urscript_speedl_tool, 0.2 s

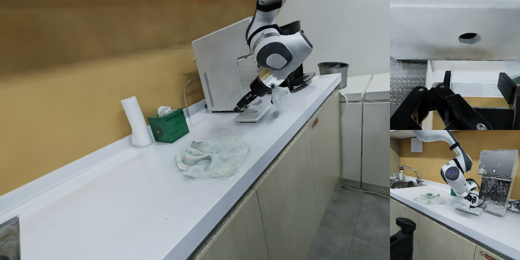R 142 230 831, -60 60 53, -65 1 -76, 60. Camera 281, -8 32 94, 97 26 0

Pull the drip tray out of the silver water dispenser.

speedl(in_tool([0.030, 0.012, 0.075, -0.05, -0.02, -0.04]), a=5)
rq_move(70)
